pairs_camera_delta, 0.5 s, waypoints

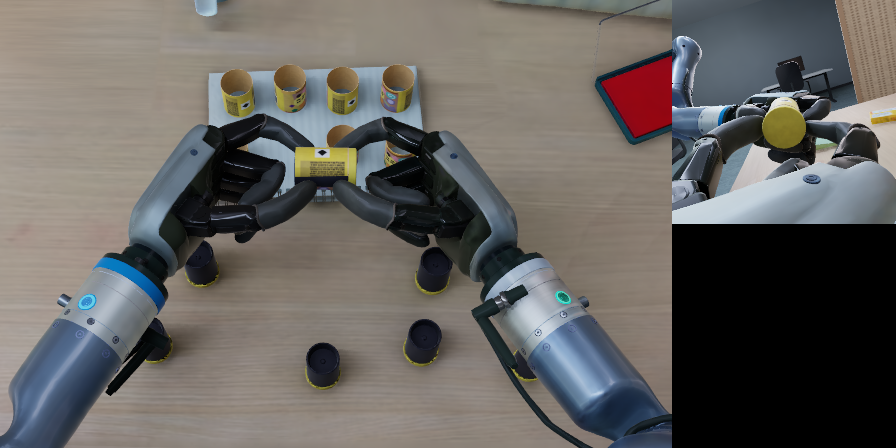R 2 -40 759, -98 -14 -16, 0 -75 66, 30, tips 15 56 144, 12 122 144, 1 82 87, -17 76 79, -36 79 73. L -20 -40 758, 93 -26 -27, -3 -76 65, 30, tips 12 54 145, 15 120 143, 21 79 98, 37 78 84, 54 84 80. Camera 879, 1 -41 -91

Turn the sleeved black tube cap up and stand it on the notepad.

R: position x=+2 y=-2 z=+1 rotation rx=+0.0 ry=+0.0 rz=+0.6 grip=-4 | L: position x=-1 y=+0 z=+0 rotation rx=-0.4 ry=+0.1 rz=+0.0 grip=+20 thumb thumb_x=+0 thumb_y=-7 thumb_z=-1 index index_x=-1 index_y=+6 index_z=+1
